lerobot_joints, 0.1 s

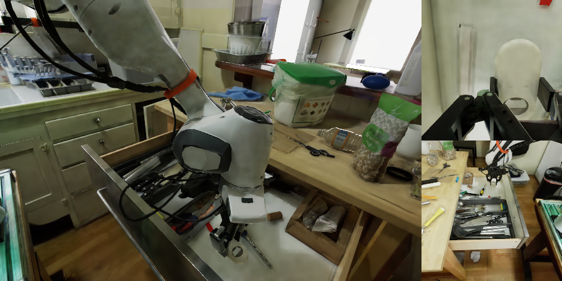R joints -25 41 -18 -107 18 144 30, 463 -426 -129, -2 0 -100, 100 9 -2, 49. Camera 186 -619 335, 62 63 -47, 74 -67 6
{"j1.pos": -25.1, "j2.pos": 40.7, "j3.pos": -17.9, "j4.pos": -106.7, "j5.pos": 17.7, "j6.pos": 143.9, "j7.pos": 30.4, "grip.pos": 55}

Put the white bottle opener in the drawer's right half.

{"j1.pos": -27.3, "j2.pos": 46.2, "j3.pos": -15.7, "j4.pos": -103.1, "j5.pos": 20.3, "j6.pos": 146.4, "j7.pos": 29.4, "grip.pos": 10}
